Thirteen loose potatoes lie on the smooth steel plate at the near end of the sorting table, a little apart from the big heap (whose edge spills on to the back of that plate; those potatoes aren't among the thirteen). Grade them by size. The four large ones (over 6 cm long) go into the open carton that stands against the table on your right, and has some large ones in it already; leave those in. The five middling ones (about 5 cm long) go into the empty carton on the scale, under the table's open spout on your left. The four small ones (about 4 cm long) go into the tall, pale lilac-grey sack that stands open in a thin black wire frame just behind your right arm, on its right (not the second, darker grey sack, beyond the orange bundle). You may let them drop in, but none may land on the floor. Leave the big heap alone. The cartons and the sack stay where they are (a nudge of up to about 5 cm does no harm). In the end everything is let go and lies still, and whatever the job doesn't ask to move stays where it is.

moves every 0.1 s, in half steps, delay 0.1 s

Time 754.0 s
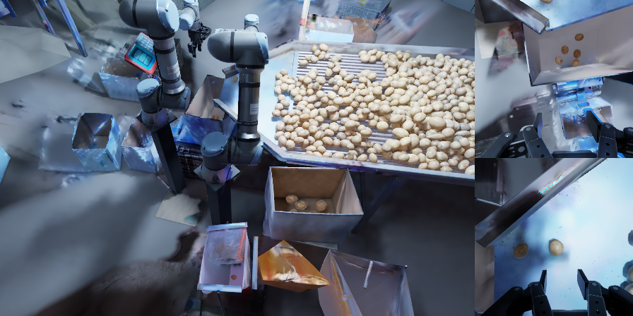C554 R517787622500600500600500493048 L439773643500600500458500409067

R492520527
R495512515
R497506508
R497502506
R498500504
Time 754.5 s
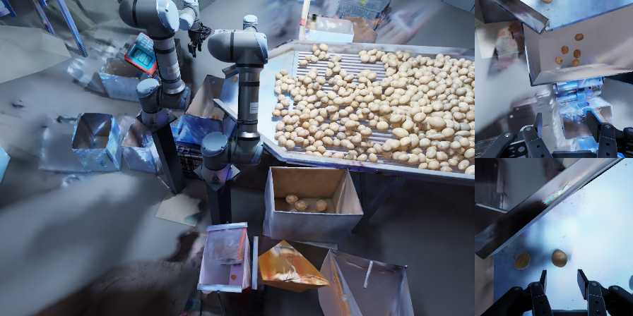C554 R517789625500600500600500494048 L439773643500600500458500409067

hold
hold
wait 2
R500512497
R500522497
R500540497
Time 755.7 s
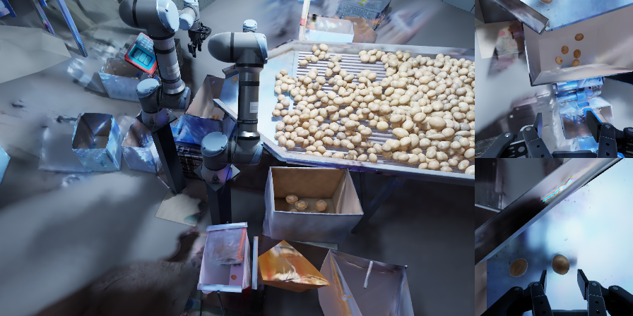C554 R517797625500600500600499494048 L439773643500600500458500409067

R501568499
R500562500
R500550500
R501538499
R500524497499500501460
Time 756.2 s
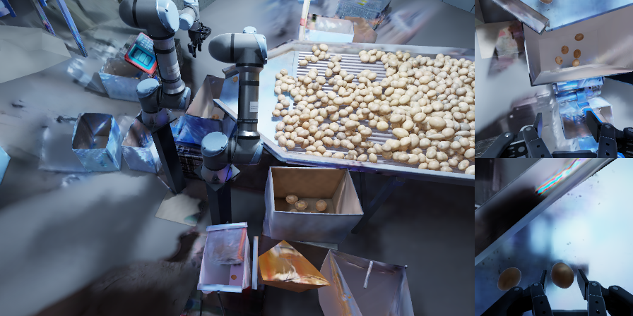C554 R517807625500600500600500494048 L439773643500600500458500409067

R500512497499500501460
R500506497499500501460
hold
R501500499500500500465
R501500499500500500468
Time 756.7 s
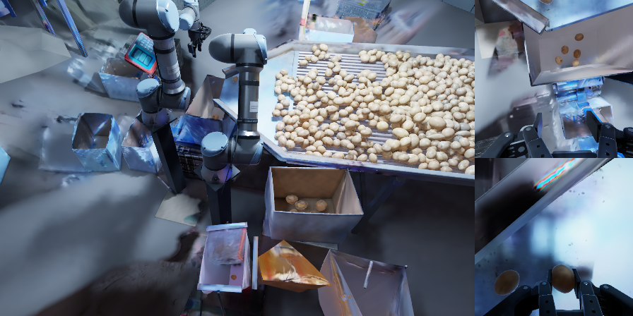C554 R516808625500600499600500494032 L439773643500600500458500409067

R503500500500500500468
R503484500500500500468
R503470500
R502424496
R503382494
R508346465501506499490
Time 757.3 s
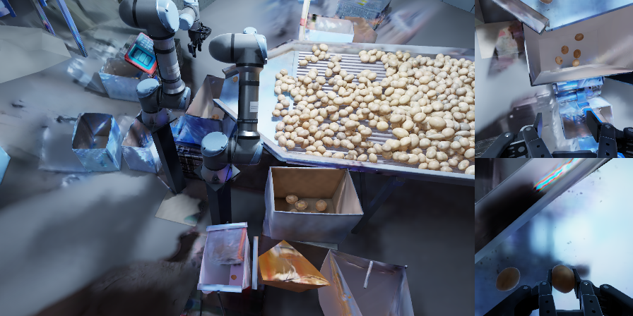C554 R517801624500600499600500494032 L439773643500600500458500409067

R514324434501514499490
R525344382501522499490
R535374337500530500490
R543416302500536500490
R548450280500542500490
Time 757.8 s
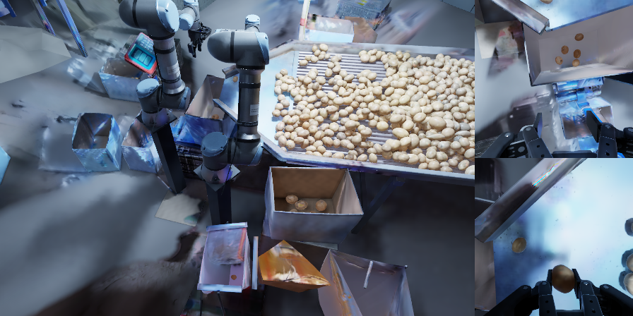C554 R521780606500600499598500482032 L439773643500600500458500409067

R551474269500546500490
R551488264501550499490
R550494259501552499490
R551498258501554499490
R552498257501558499490
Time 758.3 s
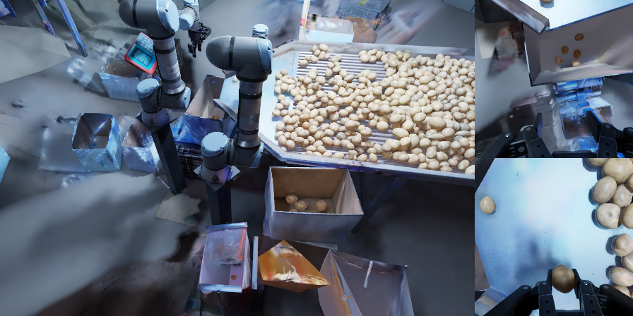C554 R529777571500600499591500458032 L439773643500600500458500409067

R552500257500560500490
R552500257500564500490
R551500258500564500490
R550500256500566500490
R548500258500568500490
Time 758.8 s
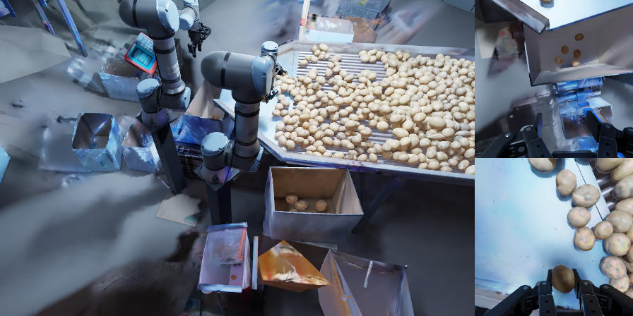C554 R537777538500600499574499433032 L439773643500600500458500409067

R548502258500570500490
R548502258500572500490
R548502258500572500490
R548502258500574500490
R548502258501574499490
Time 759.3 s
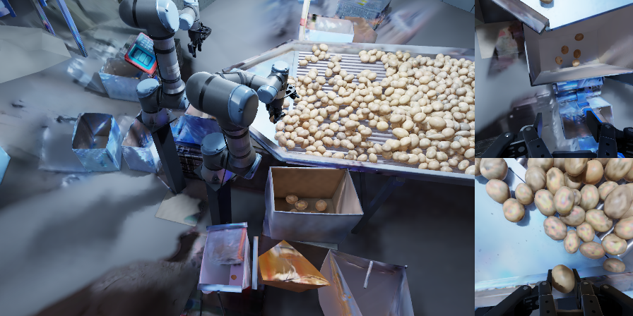C554 R545777501500600499545499411032 L439773643500600500458500409067

R548502258501574499490
R545502258500574500490
R541500256500574500490
R528500255500574500490
R516500253500574500490
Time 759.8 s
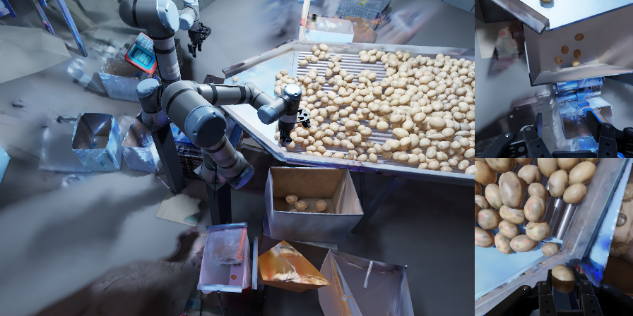C554 R553777464500600500508500400032 L439773643500600500458500409067

R495500254500574500490
R476500255500572500490
R452500258500572500490
R433500262500570500490
R409500272500568500490
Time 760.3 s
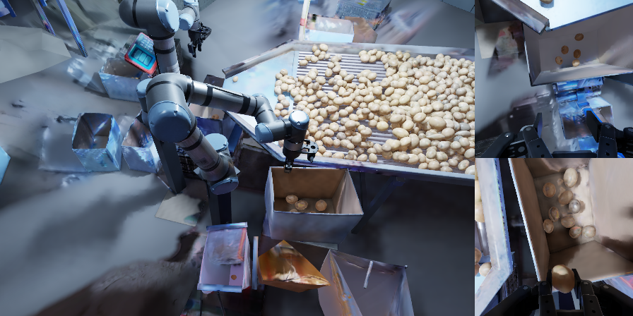C554 R549777424499600500466500406032 L439773643500600500458500409067

R392500280500568500490
R369500293500566500490
R353500303500564500490
R336500316500560500490
R326500326500558500490
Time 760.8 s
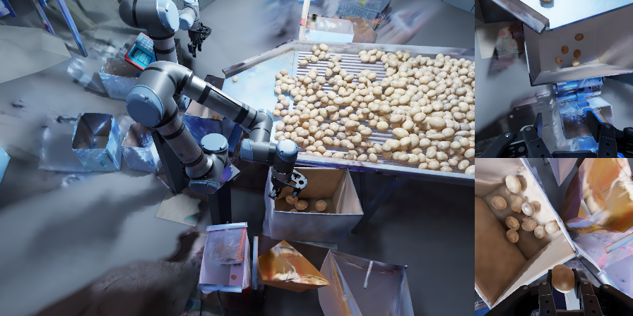C554 R530777392499600500437500423032 L439773643499600500458500409067

R319502333500556500490
R316502336499554499490
R317522340499552499490
R317540343499548499490
R334574357500544500490
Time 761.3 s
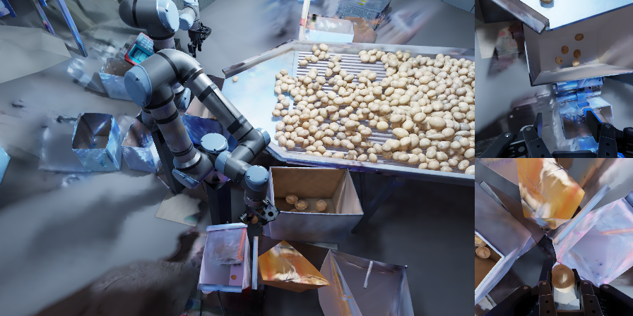C554 R506779369500600500419500441032 L439773643500600500458500409067

R349602373500538500490
R378618398500532500490
R404624420500524500490
R432610443500516500490
R451596463500510500490
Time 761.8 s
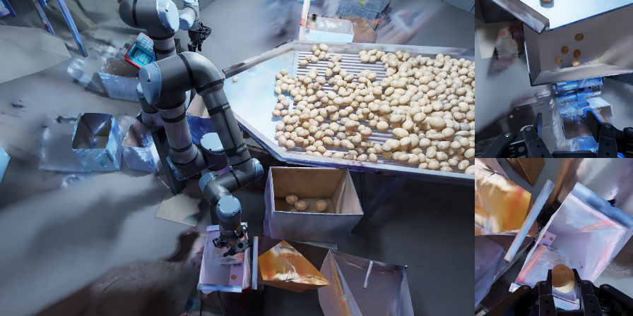C554 R486794352500600500410500456032 L439773643500600500458500409067

R468572478
R479552487
R487532493
R493520496
R496510498
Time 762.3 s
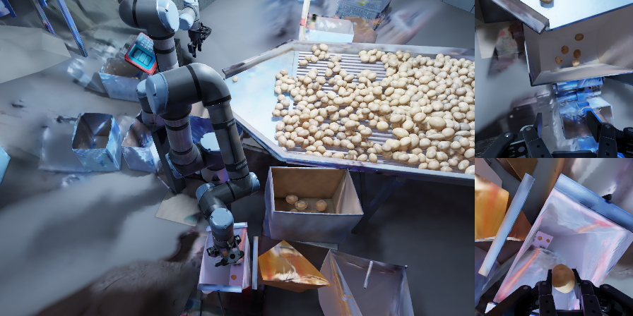C554 R483803349500600500409500458032 L439773643500600500458500409067

R500506500
R500502500
hold
hold
hold
R500500500500500500526
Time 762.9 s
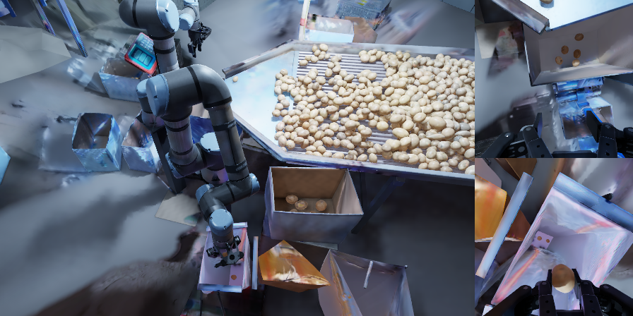C554 R482804349500600500409500458032 L439773643500600500458500409067

R500500500500500500526
R506486506500500500526
R511474512500500500526
R529436528500498500520
R547404541500498500506
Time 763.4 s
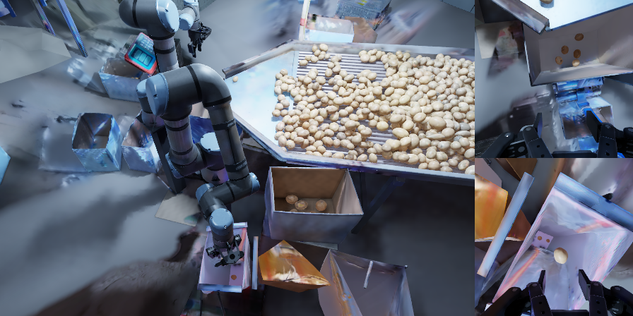C554 R483802350500600500409500458057 L439773643499600500458500409067

R576376568
R601358589500496500500
R629370612499494499500
R647386631499494499500
R663420645499492499500
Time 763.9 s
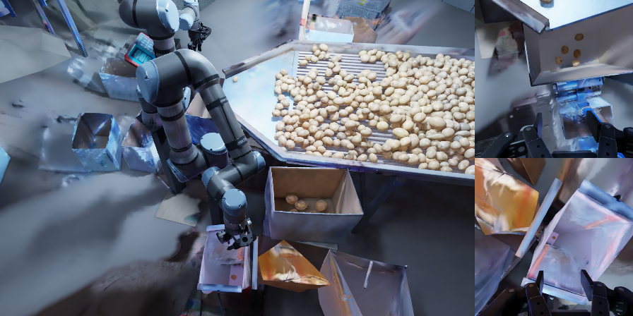C554 R498784362500600500410500457058 L439773643499600500458500409067

R670450655500492500500
R674472663500492500500
R677486665500490500500
R671494674500490500500
R665496682500490500500
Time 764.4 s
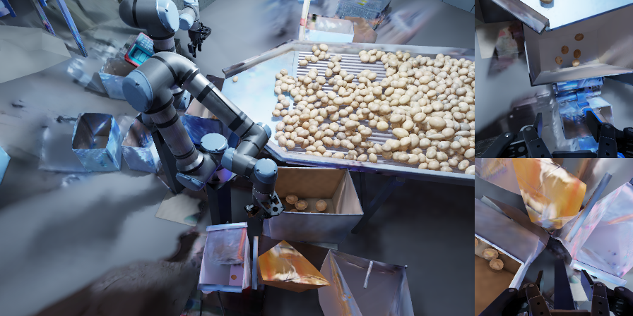C554 R524777385500600500412500453058 L439773643499600500458500409067

R651498693500490500500
R637498704500490500500
R617500715500490500500
R598500724500490500500
R575500732500488500500
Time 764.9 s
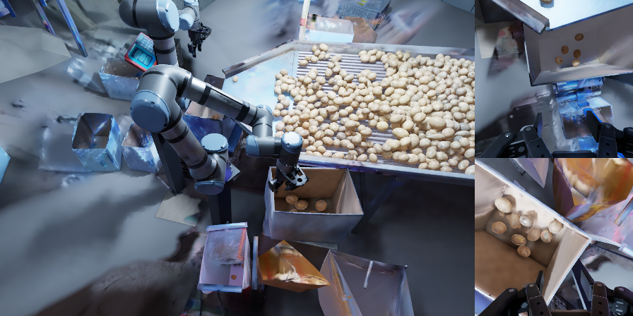C554 R547777419500600500415500448058 L439773643499600500458500409067

R558500738500488500500
R534500741500488500500
R515498745500488500500
R490500744500488500500
R470498744500488500500
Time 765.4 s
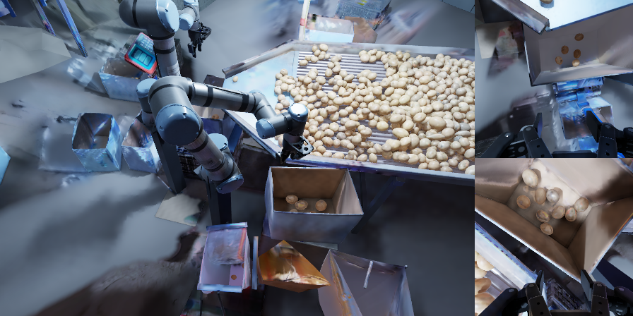C554 R553777451500600500418500443058 L439773643499600500458500409067

R449498742500488500500
R434498737500488500500
R424498736500488500500
R419498734500488500500
R417498734500488500500
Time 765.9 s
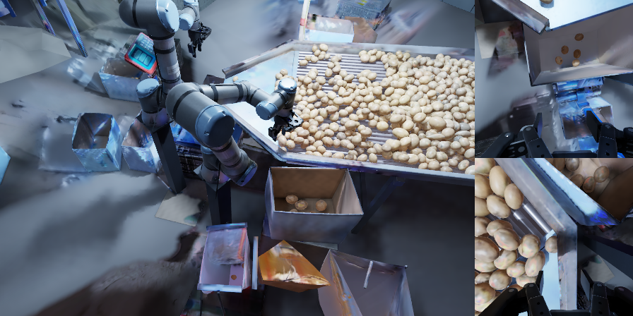C554 R544777491499600500422500437058 L439773643499600500458500409067

R417498734500488500500
R414498734500488500500
R414498734500488500500
R414498734500490500500
R414498734500490500500
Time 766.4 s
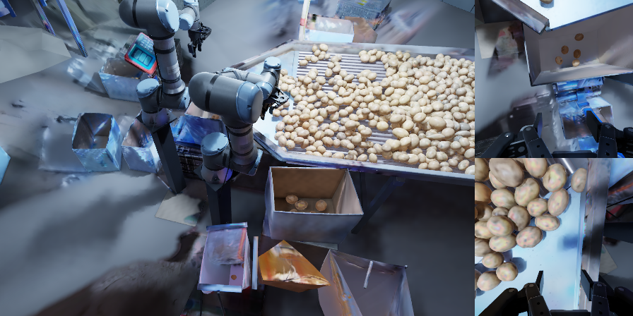C554 R532777526499600500426499433058 L439773643499600500458500409067

R412500736500490500500
R412500736501490499500
R414500737501490499500
R415500736501490499500
R415500736500490500500
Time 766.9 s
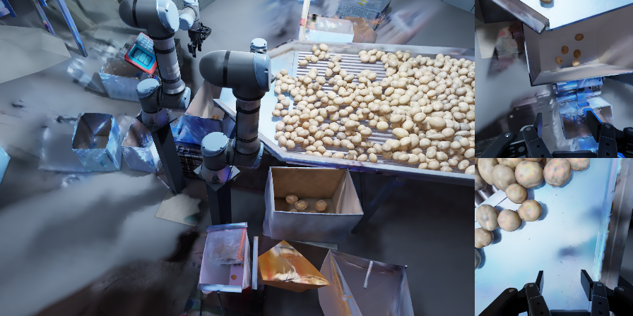C554 R520777558500600500429500429058 L439773643499600500458500409067

R415500736500492500500
R414504734500492500500
R414508734500492500500
R418522724500494500500
R421532716500494500500
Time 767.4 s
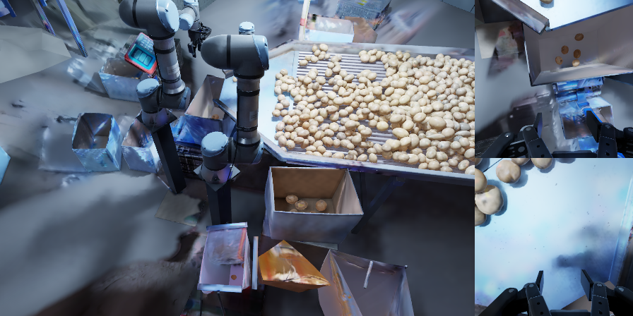C554 R507778597500600500433500426058 L439773643499600500458500409067

R432544687
R440554663
R453554625
R464552598
R476540567
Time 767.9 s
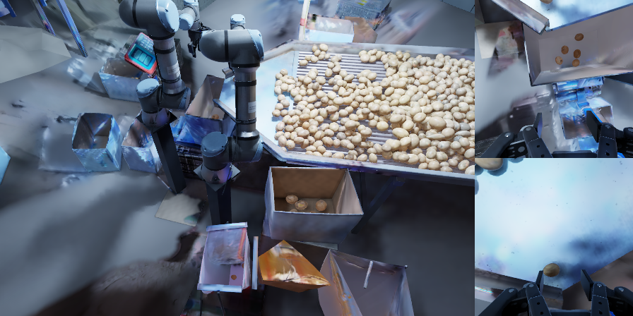C554 R499785618500600500434500425058 L439773643499600500458500409067

R483530546
R489520527
R494512517
R496506510
R497502506
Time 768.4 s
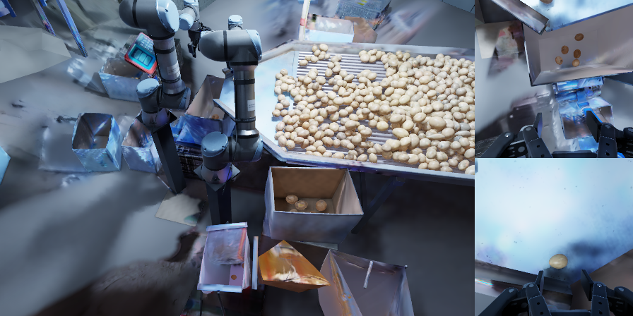C554 R497789624500600500434500425058 L439773643499600500458500409067

R498500504
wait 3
R499512501
R499524501
R499540501
R499554499
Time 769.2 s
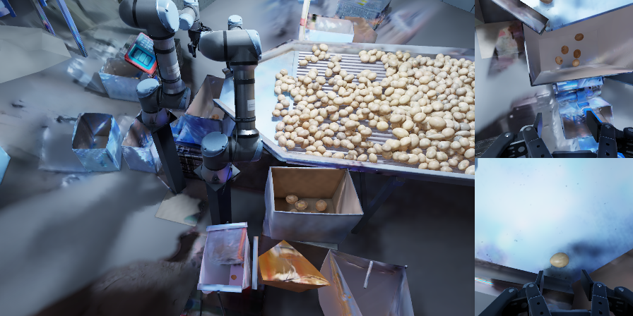C554 R497791625500600500434500425058 L439773643499600500458500409067

R499564499
R500568497
R500570497
R500572497
R500568497
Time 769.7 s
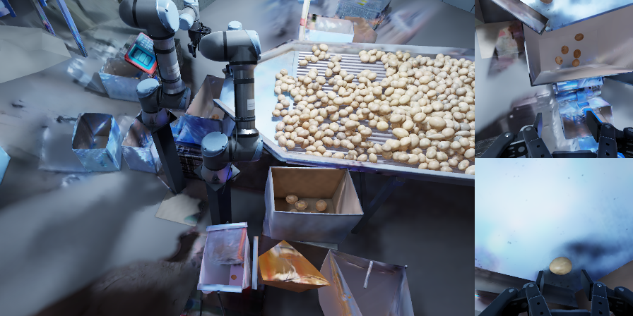C554 R497801625500600500434500425058 L439773643499600500458500409067

R500564497
R500550497
R500540497
R500524497500500500460
R500512497500500500460
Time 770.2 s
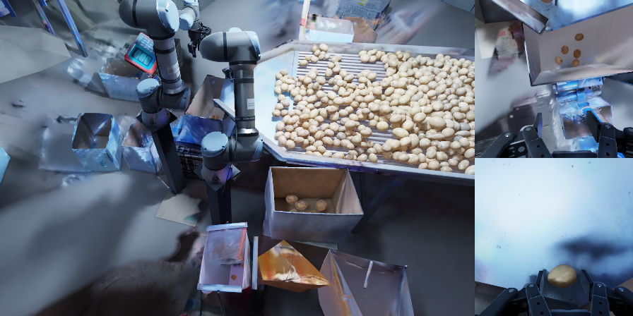C554 R497807625500600500434500425058 L439773643499600500458500409067

R502504496500500500460
R502502496
R502500496500500500460
R502500496500500500460
R502500496500500500460
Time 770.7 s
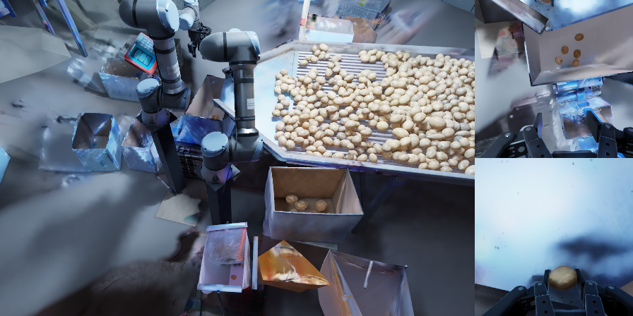C554 R497808625500600500434500425041 L439773643499600500458500409067

R502500496500500500460
R502500496
R502500496
R502486496
R502472496
R502428493
R502388493
R511350468
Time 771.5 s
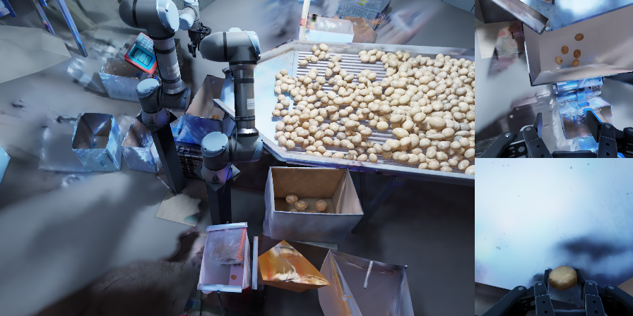C554 R497801624500600500434500425041 L439773643499600500458500409067

R520328442
R539344393500502500490
R554368351
R567410315500506500490
R574446294500506500490
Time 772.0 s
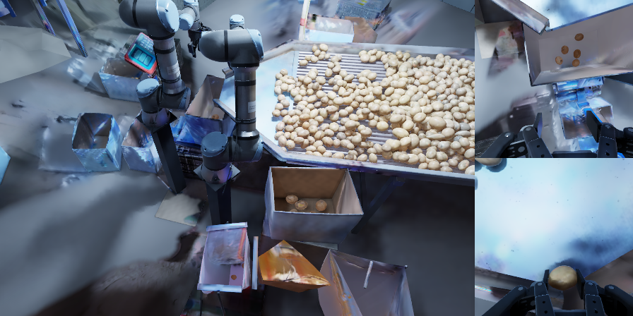C554 R501781611500600500433500425041 L439773643499600500458500409067

R577472280500508500490
R580486274500508500490
R582494270500508500490
R580498268500508500490
R582500267500508500490
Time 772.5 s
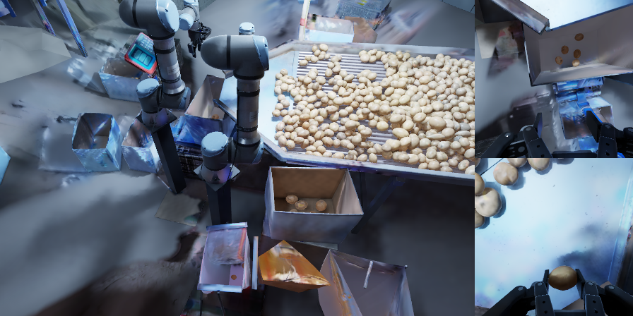C554 R513777578500600500430500428041 L439773643499600500458500409067

R579500267500508500490
R579502267500510500490
R579502267500510500490
R579502267500510500490
R579502267500510500490
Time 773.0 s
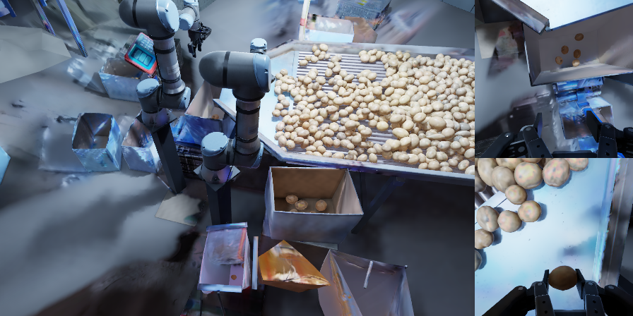C554 R527777540500600500427500432041 L439773643499600500458500409067

R579502267500510500490
R578502268500510500490
R576502267500512500490
R576502267500512500490
R576504267500512500490
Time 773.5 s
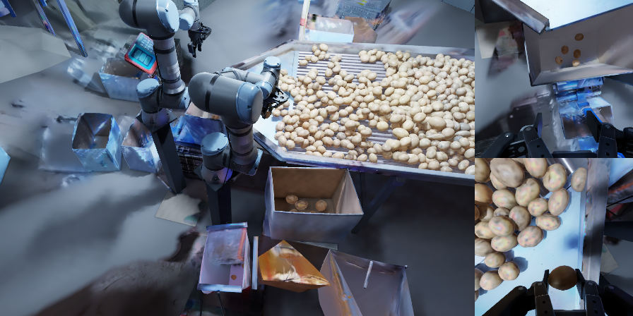C554 R538777509500600500423500436041 L439773643499600500458500409067

R575504268499512501490
R572504268499512501490
R569502265499510501490
R557502264500510500490
R545502261500510500490
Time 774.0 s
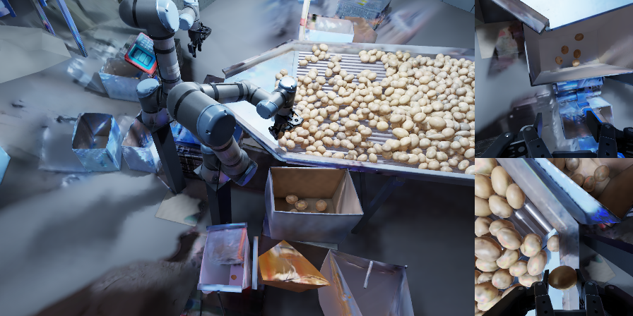C554 R550777475500600500420500441041 L439773643499600500458500409067

R524502259500512500490
R507502255500512500490
R485502258500512500490
R466502259500512500490
R441502264500510500490
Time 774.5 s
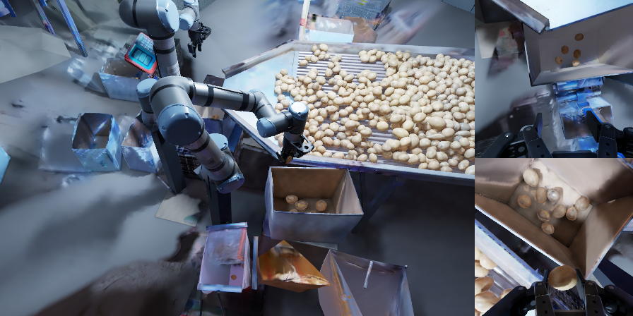C554 R553777438500600500416500446041 L439773643499600500458500409067

R423502269500510500490
R399502278500510500490
R383500288500510500490
R362500300500510500490
R346500312500510500490
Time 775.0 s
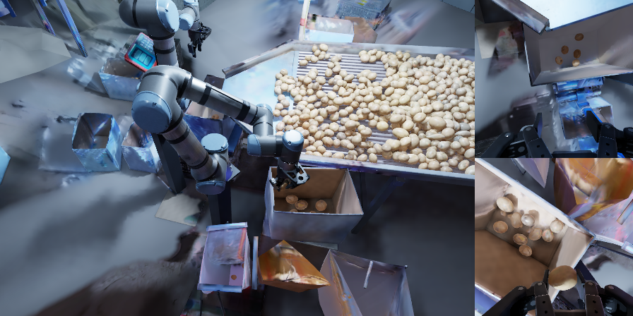C554 R538777401500600500413500451041 L439773643499600500458500409067

R332502323500510500490
R323502332500508500490
R319504339500508500490
R316506341500508500490
R320526346500508500490
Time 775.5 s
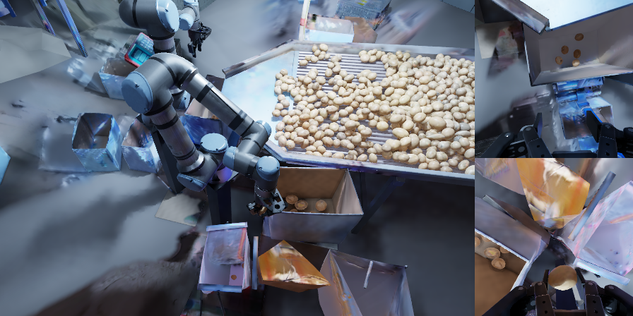C554 R513778375500600500411500455041 L439773643499600500458500409067

R321548350500508500490
R338580365500506500490
R354606379
R382618405500504500490
R407622426
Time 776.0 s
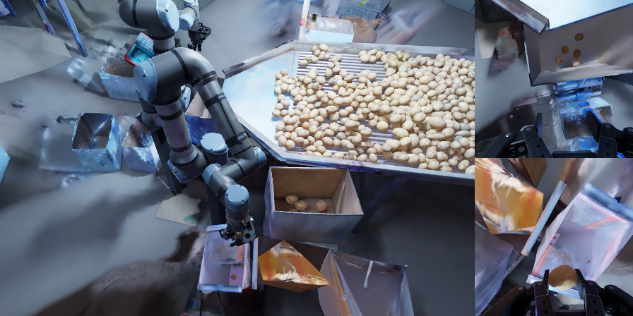C554 R490789355500600500410500457041 L439773643499600500458500409067

R433608450
R451594469
R468570481
R478550488
R486532494
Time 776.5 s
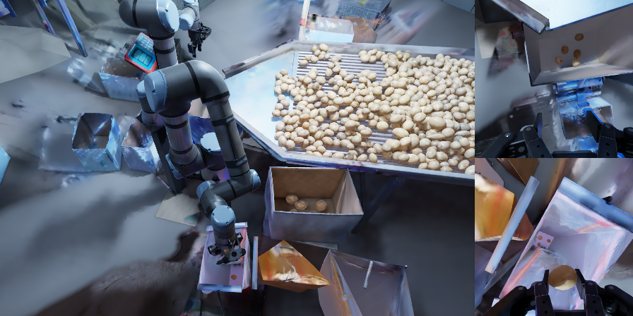C554 R484802350500600500409500458041 L439773643499600500458500409067

R490518498
R493510501
R494506503
R497504503
R497502503
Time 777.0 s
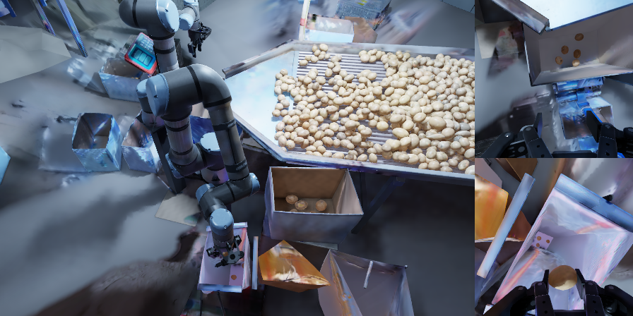C554 R483804349500600500409500458041 L439773643499600500458500409067

R497502503
hold
hold
hold
R500498500500500500526
R501498499500500500526
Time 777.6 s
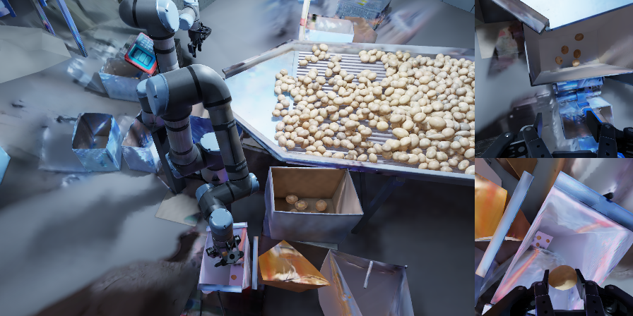C554 R482804350500600500409500458041 L439773643499600500458500409067

R501498499500500500526
R501498499500500500526
R501482499500500500522
R501468499500500500507
R501436499
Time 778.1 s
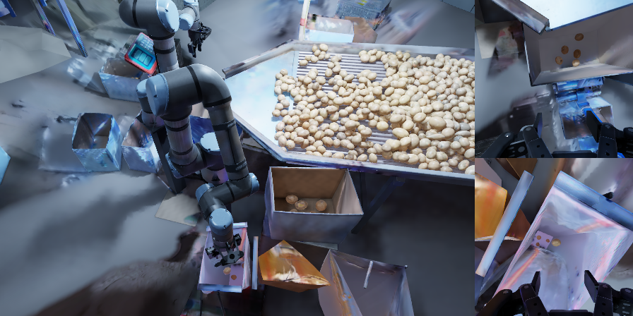C554 R482803350500600500409500458067 L439773643499600500458500409067

R501410499
R501406499
R500408500
R500428500
R500446500
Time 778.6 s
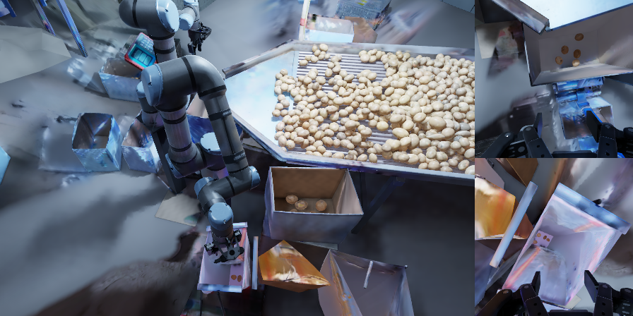C554 R482791350500600500409500458067 L439773643499600500458500409067

R500466500
R500480500
R500490500
R500496500
hold
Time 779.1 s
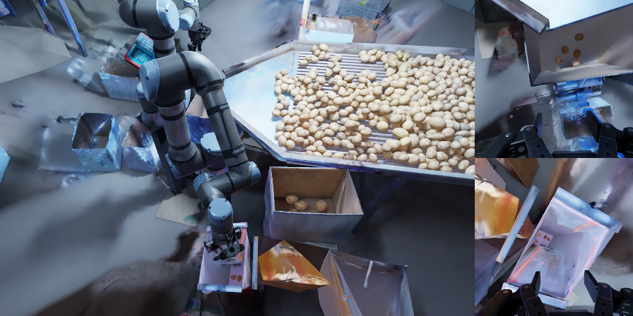C554 R482786350500600500409500458067 L439773643499600500458500409067

hold
hold
hold
hold
hold
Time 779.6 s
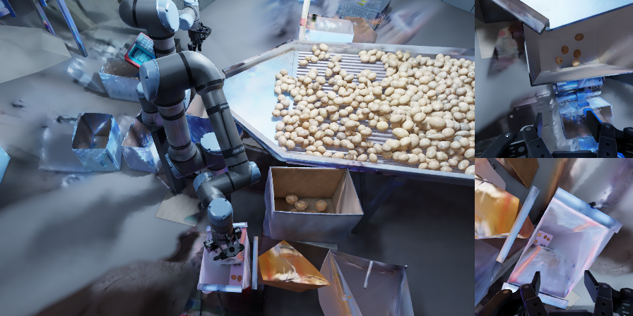C554 R482786350500600500409500458067 L439773643499600500458500409067

hold
hold
hold
hold
hold
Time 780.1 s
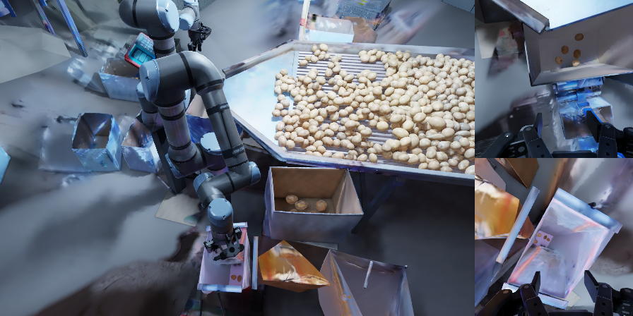C554 R482786349500600500409500458067 L439773643499600500458500409067

hold
hold
hold
hold
hold
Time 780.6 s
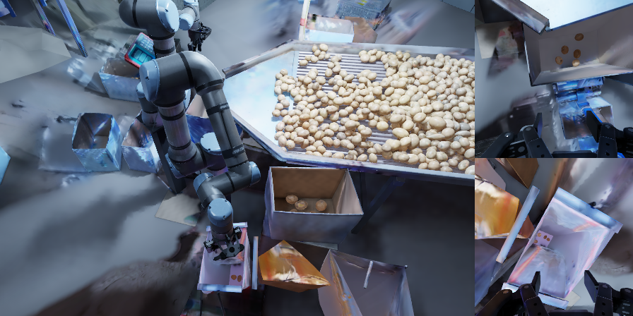C554 R482787350500600500409500458067 L439773643499600500458500409067

done
